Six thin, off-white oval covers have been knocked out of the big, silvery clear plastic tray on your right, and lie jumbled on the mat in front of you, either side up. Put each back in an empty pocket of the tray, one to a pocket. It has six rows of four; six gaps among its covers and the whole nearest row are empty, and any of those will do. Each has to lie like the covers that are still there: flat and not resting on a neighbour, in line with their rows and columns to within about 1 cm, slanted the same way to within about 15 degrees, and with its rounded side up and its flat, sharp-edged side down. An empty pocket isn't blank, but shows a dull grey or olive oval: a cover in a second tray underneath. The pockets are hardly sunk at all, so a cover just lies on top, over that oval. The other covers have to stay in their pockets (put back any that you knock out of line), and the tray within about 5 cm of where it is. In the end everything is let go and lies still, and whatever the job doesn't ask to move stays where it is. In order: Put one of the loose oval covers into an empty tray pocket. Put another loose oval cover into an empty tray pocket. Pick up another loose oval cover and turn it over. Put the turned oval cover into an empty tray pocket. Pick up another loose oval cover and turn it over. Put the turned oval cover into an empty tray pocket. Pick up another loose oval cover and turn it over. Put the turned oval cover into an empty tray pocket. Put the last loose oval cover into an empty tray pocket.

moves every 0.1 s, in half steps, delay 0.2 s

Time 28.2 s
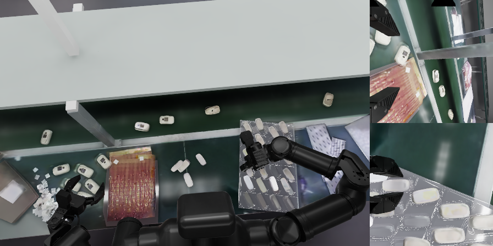C569 R576815306502600494595500531035e638717274 L396790292522556580596503472108e440772184

R500490500
R500480500
R501472503501500498516
R500472504503498499516
R498472504502498501513
R499472502500500500505
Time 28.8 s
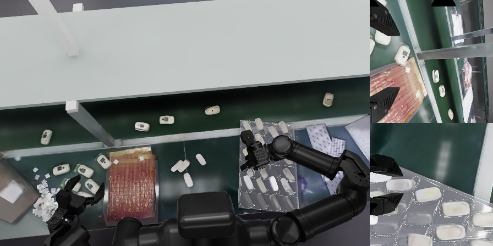C569 R577811306503600493595500531047e638716274 L396790292522556580596503472108e440772184

R498472504
R498472504
R500482504
R500492504
hold
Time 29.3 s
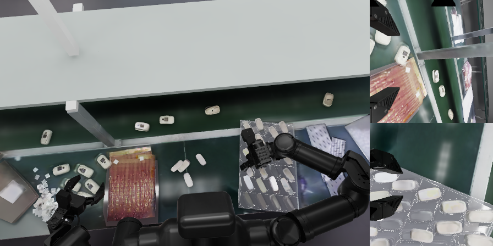C569 R577805306503600493595500531051e639715273 L396790292522556580596503472108e440772184

hold
L497498501e496498498
L491494504e487492496
L483488507498498504500e471484490
L474482512499498506500e458476486
L473476518498500508500e445466486
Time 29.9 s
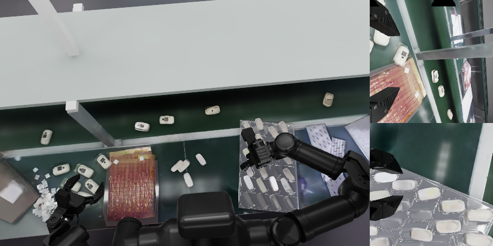C569 R577805306503600493595500531051e639714273 L394789293521556580596503473108e435770183

L469474522496500507500e430456487
L471472530494500508500e420446489
L473474536492500507500e414438497
L486474542492502507500e411428504
L494482548487504507500e407420516
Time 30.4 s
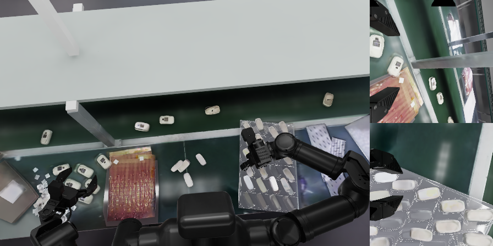C569 R577805306503600493595500531051e639714273 L387780303517560578596509472108e416756183

L507490553483506507500e404414530
L523500556481506506500e409412544
L540514554479508507500e415410558
L556528548476510508500e422412575
L572540540471512508500e430416590
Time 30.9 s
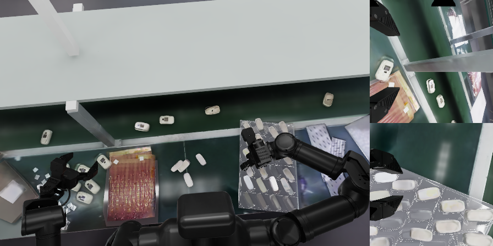C569 R577805306503600493595500531051e639714273 L392779316517570569594509467108e395738192

L588554531469514509500e440424606
L598562518467516508500e455436616
L608572498464518509500e469448625
L615574481465522512500e482460630
L619574463465524512500e495474630
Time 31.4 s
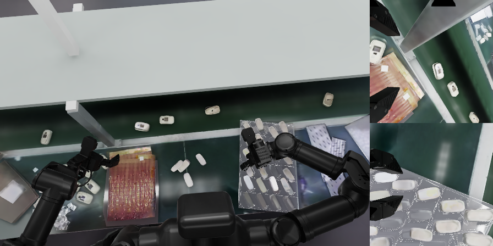C569 R577805306503600493595500531051e639714273 L415792323519587545589504454108e382720218

L618572447465526512500e508488627
L615566435466528510500e519498623
L607556424468528511500e528508615
L598548420470528510500e535516605
L591538421474528507500e538522593
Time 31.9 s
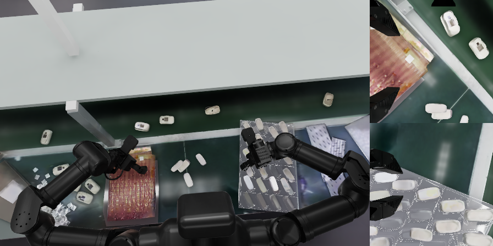C569 R577805306503600493595500531051e639714273 L446809309516598512575496435108e383717249

L580528421477528506500e541524579
L568520427481526506500e540526567
L557514439485522504500e536524554
L543510450487518503500e529520539
L531506464492512503500e522516527
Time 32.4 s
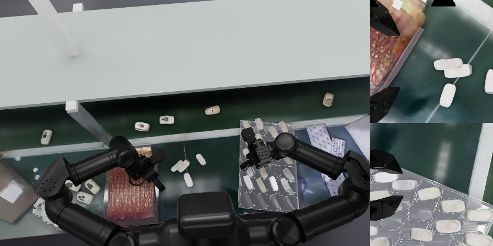C569 R577805306503600493595500531051e639714273 L467816288510599488558484420108e393722269

L517502479496508500500e513510515
L506500492e504504504
hold
hold
hold
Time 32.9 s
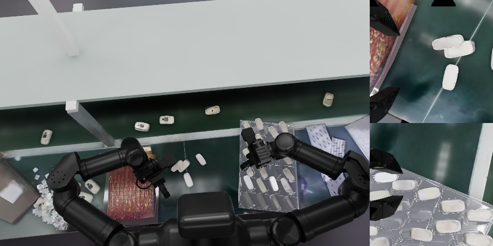C569 R577805306503600493595500531051e639714273 L470816284509598485554482418108e397724275

hold
L509500504e507502508
L530500515504504502500e525506530
L558500527509510504500e551510555
L582498532513514506500e574512571
L597496531514516507500e588514573
L602494524513516504500e597514566
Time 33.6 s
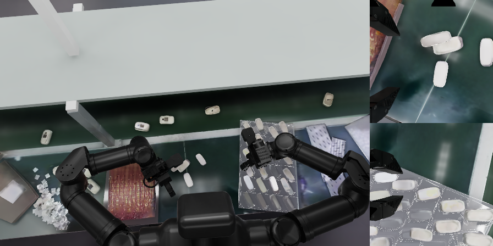C569 R577805306503600493595500531051e639714273 L483816290504600491547490412108e408726284

L596492514512514504500e592512553
L576490509511510505500e579508539
L549494505507506504500e551506523
L519500503e521502508
hold
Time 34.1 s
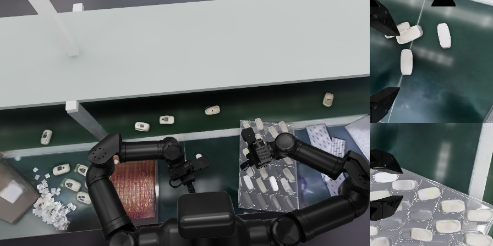C569 R577805306503600493595500531051e639714273 L502814292500600500538500408108e425728295

hold
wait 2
L499510502500500500495
L499522502500498500495
L498526499498498499495
L499528497498498499492
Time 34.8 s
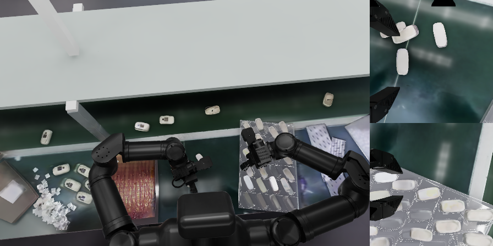C569 R577805306503600493595500531051e639714273 L502816293500600501539501408105e427730296

L498526499500500500492
L499524497500500500492e504506500
L502514496498500499492e504498502
L501508498499500502492
L500508500500500500493
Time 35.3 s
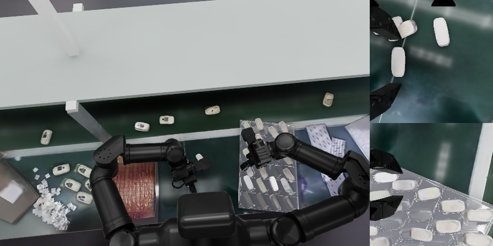C569 R577805306503600493595500531051e639714273 L502822293500600500540500408092e427733295

L500506500500500500495
L498504499
L501502498500500500492
L501500498500500500495
L500500500500500500492
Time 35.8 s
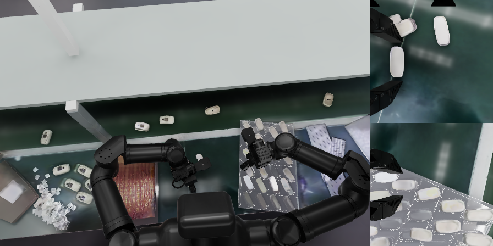C569 R577805306503600493595500531051e639714273 L502823293500600500540500408085e427733295

L500500500500500500492
L500500500500500500492
L498500499500500500492
L499502497500500500492
L498504499499500502492
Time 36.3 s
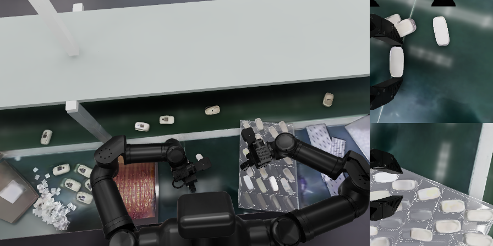C569 R577805306503600493595500531051e639714273 L502822293501600500540500408076e427733295

L496504498499500502492
L496506498499500502492
L496504496499500502492
L496504496499500502492
L495504497499500502495
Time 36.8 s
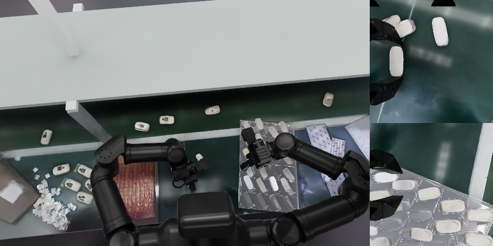C569 R577805306503600493595500531051e639714273 L503822293501600500540500408069e427733295

L495504497499502502495
L495496497500502500506
L496488498
L498478499e499474506
L501474503e501470507
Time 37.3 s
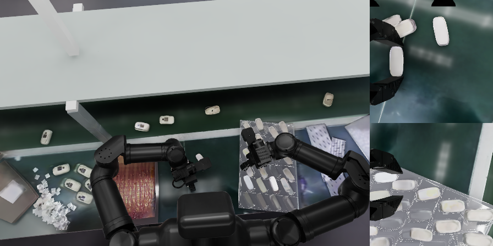C569 R577805306503600493595500531051e639714273 L502821293500600500539500408069e427732296

L501474503
L502474501
L502474501
L501474503
L501482503
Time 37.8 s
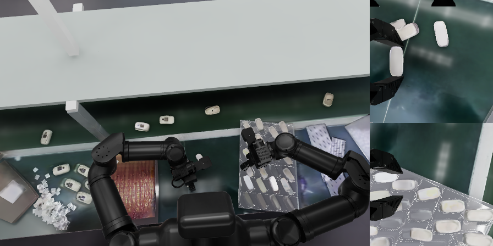C569 R577805306503600493595500531051e639714273 L502815292500600500539499408069e427727297

L501492503
hold
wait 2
L502498496496498498500e498498499
L503496481487492496500e491502496
L507490463475484492500e479506489
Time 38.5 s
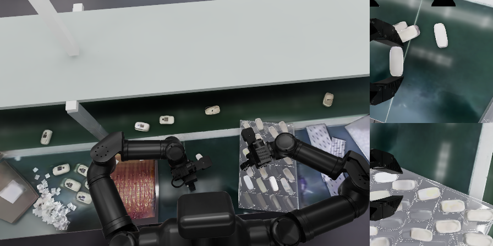C569 R577805306503600493595500531051e639714273 L502813292501600499539499408069e425725296

L514482449463476484500e468508484
L523470440454470477500e458510477
L530452444448464474500e452512471
L543432454445460468500e450512466
L549412473441456461500e445510461
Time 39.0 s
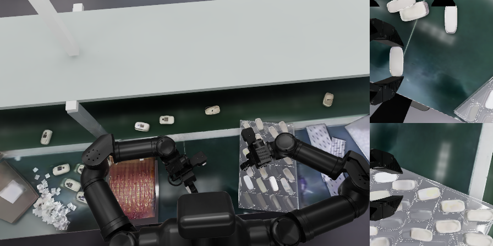C569 R577805306503600493595500531051e639714273 L507806278521592466555460427069e417727291

L550394498443452458500e445510457
L546382528446450455500e445508453
L536374554450450453500e448506452
L520372577455448451500e452504449
L501378592461450453500e454502450
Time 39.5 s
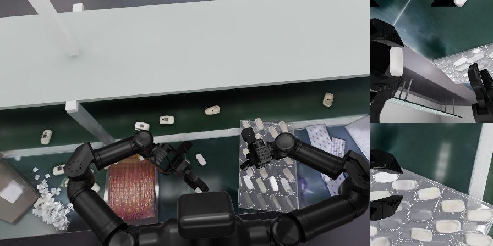C569 R577805306503600493595500531051e639714273 L520776279571547447547413485069e404729281

L485388597468454457500e462502454
L472404596476460463500e469500460
L465422583482466469500e475500465
L470444565488474476500e481500475
L478470538491486487500e491500487
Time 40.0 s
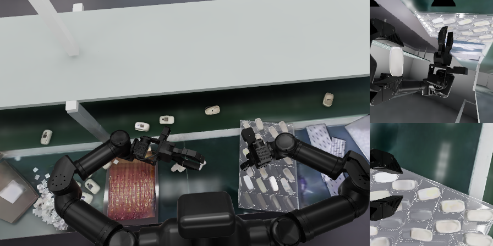C569 R577805306503600493595500531051e639714273 L515746304597500476506403524069e394729270

L493490514496494496500e496500494
hold
hold
hold
hold
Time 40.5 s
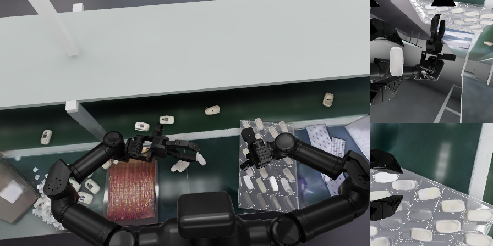C569 R577805306503600493595500531051e639714273 L514743308598496481502404526069e393729268

R499502502501502503500e502500496
R493506505504504504500e504500493
R486512511507506508500e504500491
R477518515509508513500e506500487
R472520524513512518500e509500482
R465518534518512522500e509500478
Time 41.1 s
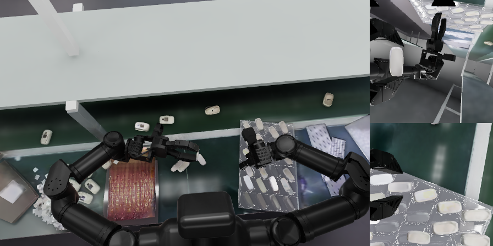C569 R573807310494600500596506526051e640714270 L514743308598496481501404527069e393729268

R457512541521510524500e510502476
R448504550526508529500e511502474
R439492554529504535500e511500470
R436476555532500538500e513498466
R432458551536494540500e512498463
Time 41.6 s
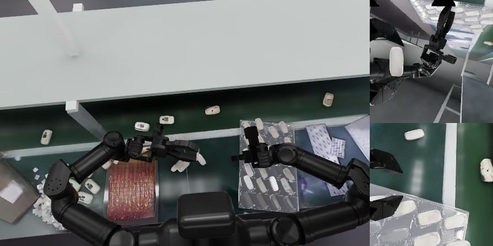C569 R559807324468591525593526524051e643714264 L514743308598496481501404527069e393729268

R427438544539488542500e512498463
R422418530539484542500e509498464
R419402513539478542500e508498466
R420390494542472541500e508498466
R426382474543470539500e507498463
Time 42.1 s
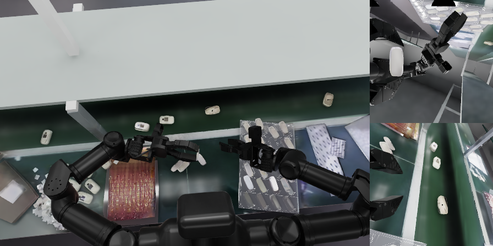C569 R538785334432557545573546551051e645714255 L514743308598496481501404527069e393729268

R434380453540468536500e506498465
R442384437538466530500e505498467
R451392428536466527500e504498470
R459404421533468523500e504498475
R471422425529472519500e502498479
